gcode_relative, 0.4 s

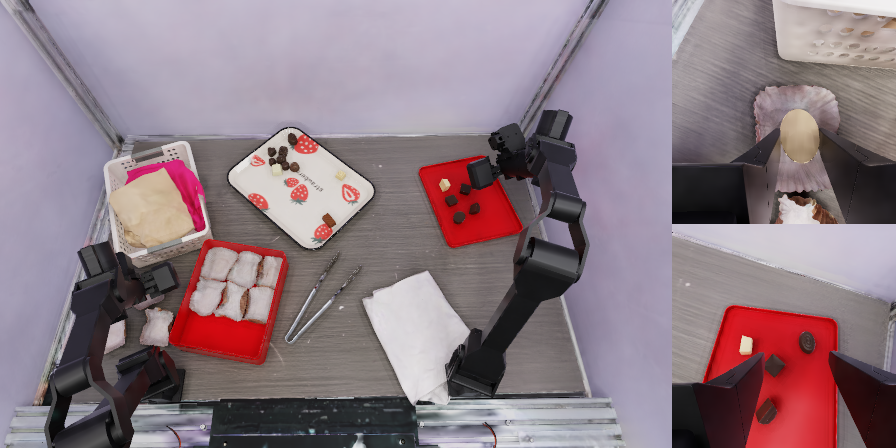R 473 -423 132, 60 20 -78, 36 -93 4, 50. L 205 390 34, 41 14 -90, 41 -91 4, 24. Camera -115 -48 920, 48 0 -88, -1 -100 0

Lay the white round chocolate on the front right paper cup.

T1 G91 G1 X0.0 Y0.0 Z0.0 A0.0 B0.0 C0.0 S49.8
T2 G91 G1 X0.1 Y0.6 Z-4.4 A-0.1 B0.2 C0.3 S17.8
